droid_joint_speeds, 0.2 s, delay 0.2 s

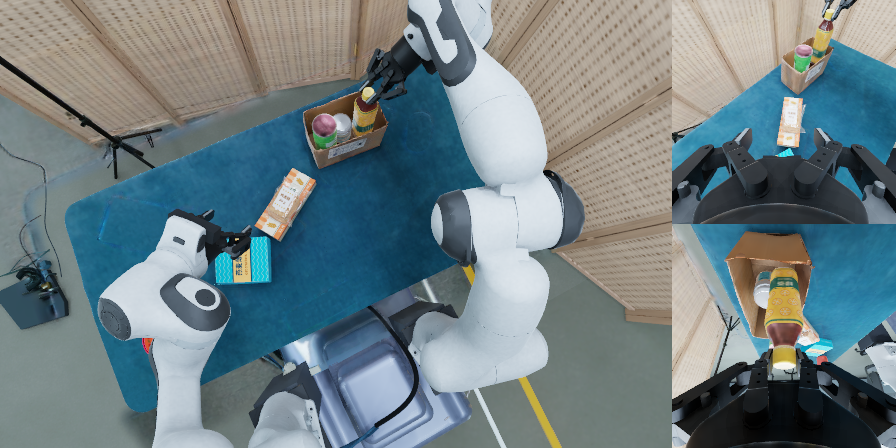R joints -14 34 -11 -78 45 88 14, 659 -343 284, 0 70 -72, -100 2 3, 29. L joints -3 -22 -8 -147 -54 147 34, 495 104 329, 41 -49 -77, -76 -65 0, 85. Camera 251 -37 1101, 17 -9 -98, -45 -89 0

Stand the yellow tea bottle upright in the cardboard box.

[0.01, 0.07, 0.01, -0.06, 0.01, 0.11, -0.07, 1.00, 0.00, 0.00, 0.00, 0.00, 0.00, 0.00, 0.00, 0.00]
